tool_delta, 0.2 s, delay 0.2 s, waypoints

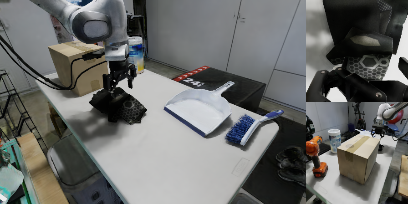R -137 342 612, -2 100 5, 64 -3 77, 88. Camera 434, -2 54 84, 100 3 0

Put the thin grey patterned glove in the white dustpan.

R479501499504496501500
